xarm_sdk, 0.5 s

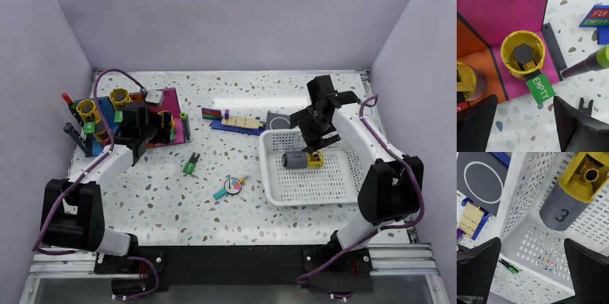R 348 -214 141, 29 -2 -96, -88 -41 -26, 74. L 395 241 119, 79 -15 -60, -18 -98 1, 69. Camera -165 19 967, 49 -1 -87, -1 -100 0
right.set_servo_cartesian([347.7, -213.6, 141.4, -164.9, -7.9, -67.2])
right.set_gripper_position(740)
left.set_servo_cartesian([395.1, 241.0, 119.3, 179.3, -53.4, -9.9])
left.set_gripper_position(681)

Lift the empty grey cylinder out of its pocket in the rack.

right.set_servo_cartesian([319.4, -248.0, 126.7, -164.1, 3.4, -77.3])
right.set_gripper_position(752)
left.set_servo_cartesian([416.3, 237.5, 123.9, 179.6, -55.4, -9.6])
left.set_gripper_position(683)
